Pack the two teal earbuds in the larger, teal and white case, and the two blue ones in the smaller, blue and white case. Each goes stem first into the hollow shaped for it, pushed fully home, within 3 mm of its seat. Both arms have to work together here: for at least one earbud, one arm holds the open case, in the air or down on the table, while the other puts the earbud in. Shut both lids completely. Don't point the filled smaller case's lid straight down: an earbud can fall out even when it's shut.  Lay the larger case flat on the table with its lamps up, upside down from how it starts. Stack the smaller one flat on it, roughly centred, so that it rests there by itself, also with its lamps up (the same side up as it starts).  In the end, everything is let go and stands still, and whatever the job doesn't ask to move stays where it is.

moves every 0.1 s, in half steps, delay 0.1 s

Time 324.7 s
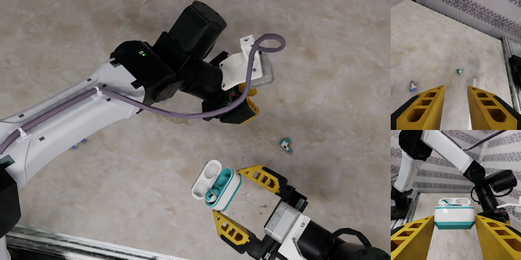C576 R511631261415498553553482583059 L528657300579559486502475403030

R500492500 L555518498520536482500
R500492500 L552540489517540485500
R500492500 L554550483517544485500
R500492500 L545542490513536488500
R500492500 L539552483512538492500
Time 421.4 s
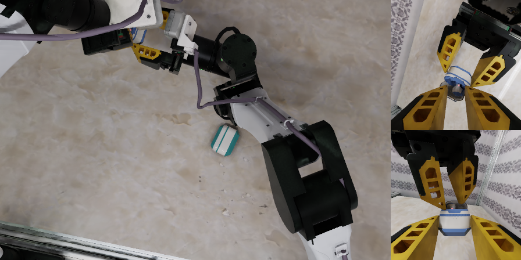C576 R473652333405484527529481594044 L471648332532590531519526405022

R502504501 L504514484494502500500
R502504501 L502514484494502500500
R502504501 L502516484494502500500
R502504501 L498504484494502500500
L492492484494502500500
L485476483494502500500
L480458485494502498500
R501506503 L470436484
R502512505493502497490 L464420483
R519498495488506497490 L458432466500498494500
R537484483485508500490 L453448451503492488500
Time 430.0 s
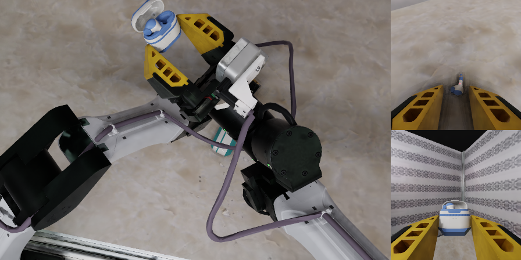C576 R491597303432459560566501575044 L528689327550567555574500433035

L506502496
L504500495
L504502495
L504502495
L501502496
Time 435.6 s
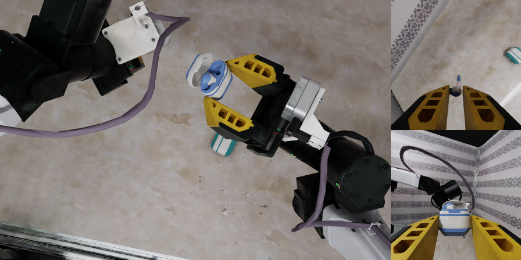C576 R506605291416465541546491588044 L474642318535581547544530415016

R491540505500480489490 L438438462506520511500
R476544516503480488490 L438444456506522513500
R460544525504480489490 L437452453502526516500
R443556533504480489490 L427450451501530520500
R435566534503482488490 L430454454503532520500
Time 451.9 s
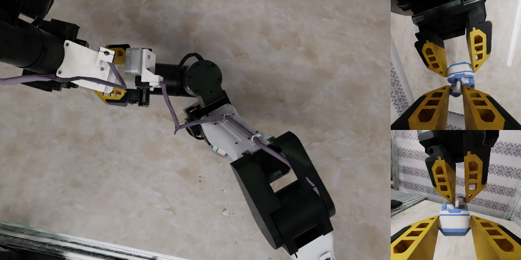C576 R456651311402482501504480598044 L453645313519596522473526407016

R500514500493500495490 L485470494
R503516503491502494490 L488472497
R506518507491502494490 L491474501
R506518507491502494490 L493474501
R506518507491502494490 L493474501
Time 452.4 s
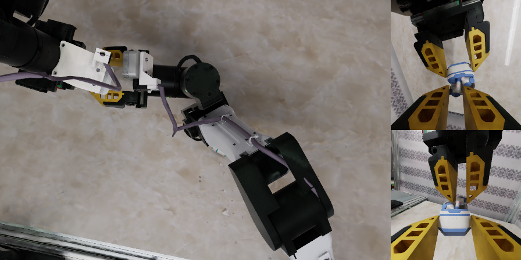C576 R455650310402482500504479598044 L452644312519596519472525407016

R506516507491502494490 L493474501
R506518507490502494490 L493476501
R506524507490502494490 L496482500
R506528507490502494490 L496488500
R503530508490502494490 L496490500
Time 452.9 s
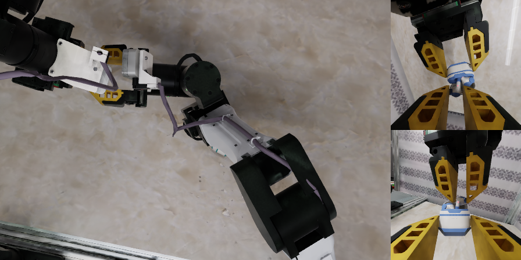C576 R455648310402481500504478598044 L452642311521596519470525408016

R503530508490502494490 L495490502
R503530508491502496490 L495490502
R503530508491502496490 L496490500
R502530505491500496490 L496492500
R500528504491500496490 L496492500
R500528504491500496490 L495492502
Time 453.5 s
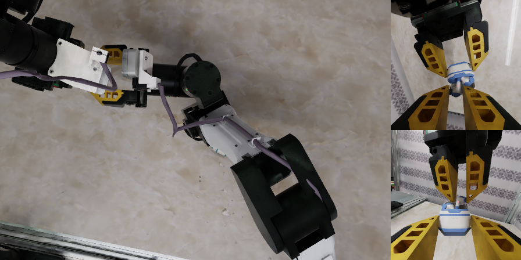C576 R456648310402482500504479598044 L453642311521596519470525408016

R499526502493500497490 L496492500
R500524500494500498490 L497492501
R498522499494498498490 L499492502
R498520499 L499492502
R498518499 L499494504
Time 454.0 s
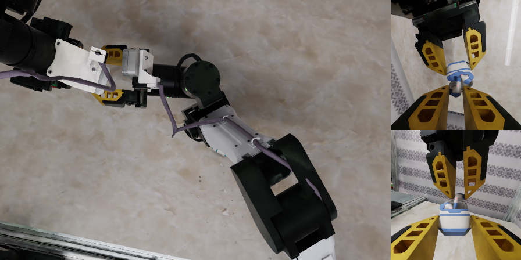C576 R456649310402482501505480598044 L452642311521596519470525408016

R498518499 L500496504
R498516499 L500500504
R498512499
hold
hold
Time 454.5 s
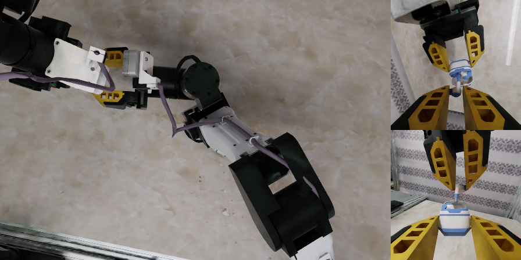C576 R455652310401483502504483598044 L452641311521596520470526408016

R501494498
R501494498
R501494498
R499494497
R499494497
R499494497
R501494498
R501494498
R500496500
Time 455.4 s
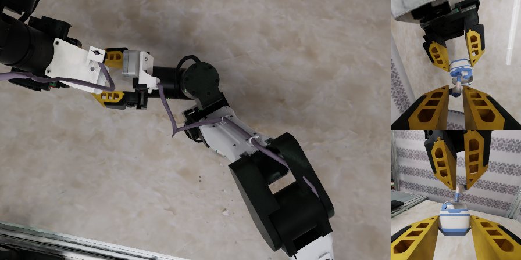C576 R455652310401483501504483598044 L452641311521596520470526408016

R500496500
R500496500
hold
hold
L500502500504498510500
L501502503508498518500
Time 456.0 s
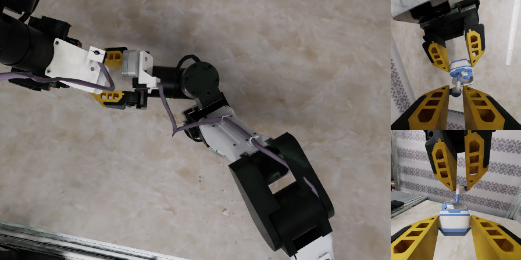C576 R455652310401483501504482598044 L452641311520596520471526408016

L502508505508498516500
L505512504504498510500
L500512506504496506500
L500512506
L502512505
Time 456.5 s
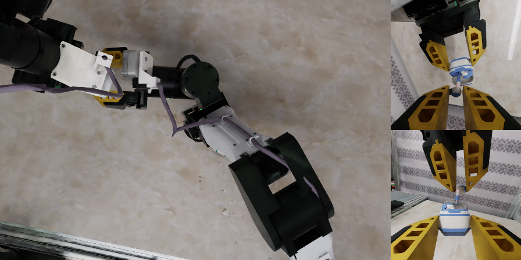C576 R455652310401483501504482598044 L452641311513596523469526409016

L503512503
L504512501
L504510501
L502506501
hold
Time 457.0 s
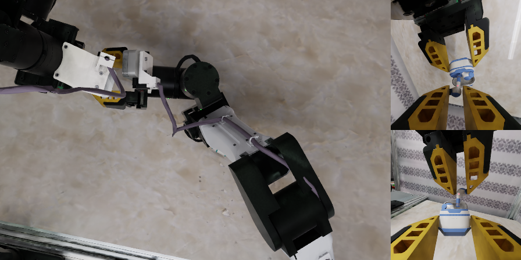C576 R455652310401483501504482598044 L452643312512596524469527409016

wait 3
L503502499496500499500
L505502498495498496500
L503502497495498496500
L503502497
L505502498
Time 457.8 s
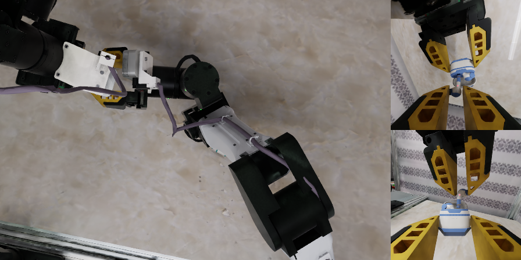C576 R455652310401483501504482598044 L452643312512596525470527408016

L505502498
L503502497
L503502497
L503502497
hold
hold
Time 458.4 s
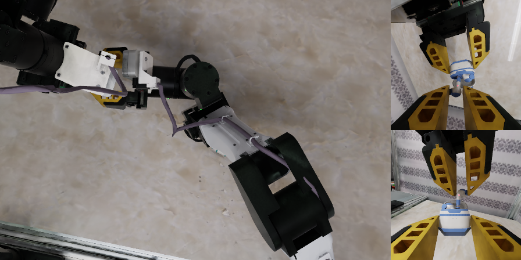C576 R455652310401483501504482598044 L453643312514596524471527408016

hold
hold
hold
hold
L499496502
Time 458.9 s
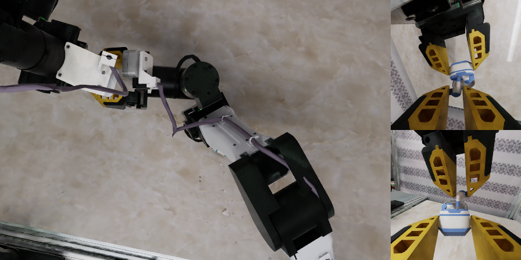C576 R455652310401483501504482598044 L453643312514596523471526408016

L499496502
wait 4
L496500499
L494500498501500498500
L494500498
L494500498
L494502498
L494502498
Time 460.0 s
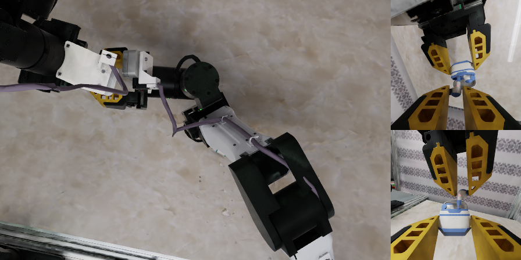C576 R455652310401483501504482598044 L453643312515596523471527408016

L494502498
L494502498
L495502496
L496502494
L498500495
L499494497
L499492497
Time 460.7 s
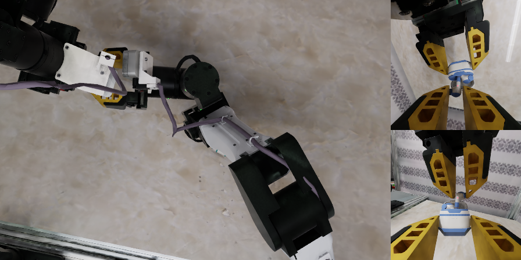C576 R455652310401483501504482598044 L452644311514597522471525408016

L500492500
L500496500
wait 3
L500500504
L502500505
L502500505
L504500506
L502500505
L502500505
L502500505
L502500505
L502500505
L502500505
L502500505
L502500505
L502500505
L502500505
L502498505
L504502506
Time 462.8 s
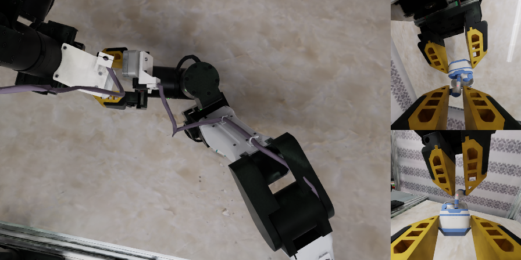C576 R455652310401483501504482598044 L452643311515596523471526408016

L504506506
L503508503499500502500
L505508504
L506508502
L506510502
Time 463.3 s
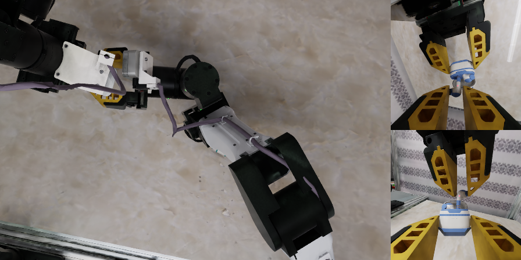C576 R455652310401483501504482598044 L452643312515596523471526408016

L506510502
L506512502
L506518502
L504524500
L505528498
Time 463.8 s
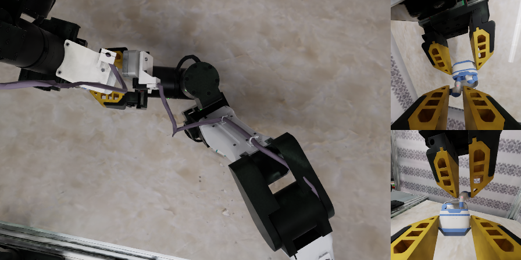C576 R455652310401483501504482598044 L453643313515596524471528408016

L505534498
L504534495
R499496502 L505530493496500505500
R500494500 L502528490495500507500
R498494499 L500528489493500506500
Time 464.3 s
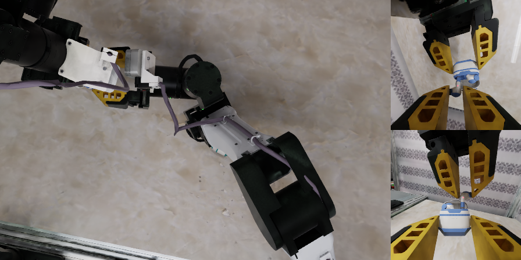C576 R456652311401484502504483598044 L453644314516595526471529409016

R498494499 L502528490493500506500
R498494499 L502528490493500506500
R498494499 L500526489493500506500
R498492499 L501524487494500504500
R499490497506500502490 L501520487492500503500
R500486496507500503490 L501516487493500501500
